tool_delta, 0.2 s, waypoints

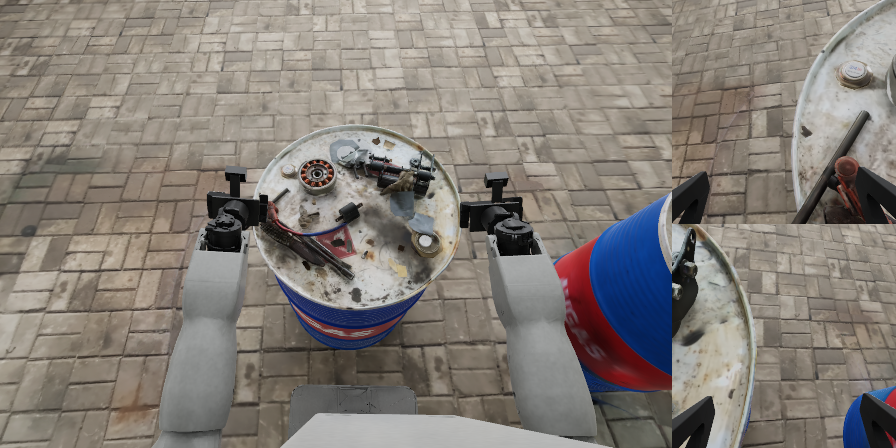R 365 726 421, 12 63 77, 99 -17 -2, 89. L -240 709 434, -9 60 79, 99 16 0, 89. Base. Head 0 64. Camera 834, -1 89 45, 100 1 0

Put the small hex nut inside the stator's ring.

R500500500 L500500500500500500500 B510502500
